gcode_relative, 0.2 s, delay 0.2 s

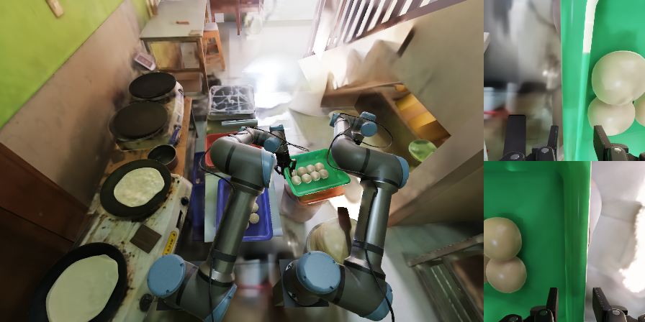R 651 -622 28, -33 26 -91, 23 -91 -34, 36. L 564 -278 27, -41 -28 -87, 24 -95 20, 36. Camera -122 0 1053, 62 -1 -79, -2 -100 -1

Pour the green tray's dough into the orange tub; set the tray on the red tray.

T1 G91 G1 X-1.0 Y3.1 Z-9.4 A0.0 B0.0 C0.0 S34.9
T2 G91 G1 X0.7 Y-2.1 Z-10.3 A0.0 B0.0 C0.0 S34.9
